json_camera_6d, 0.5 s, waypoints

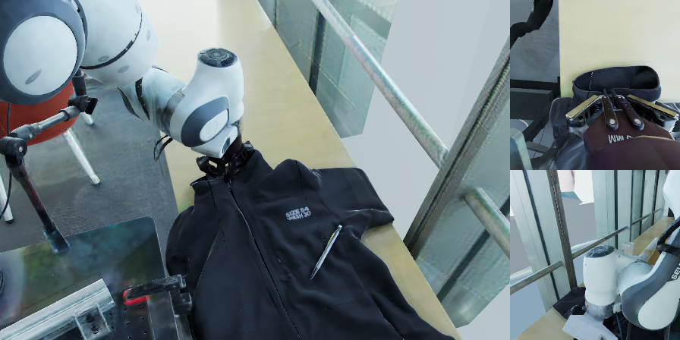R -64 16 1028, 0 62 79, 91 -33 25, 14. Camera 836, 0 -65 -76
{"arm": {"position": [-0.064, 0.016, 1.028], "rotation": [-0.412, -0.715, 0.565, 0.911, -0.326, 0.252], "gripper": 0.014}}

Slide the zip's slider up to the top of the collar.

{"arm": {"position": [-0.068, 0.009, 1.035], "rotation": [-0.379, -0.701, 0.604, 0.925, -0.289, 0.245], "gripper": 0.000}}
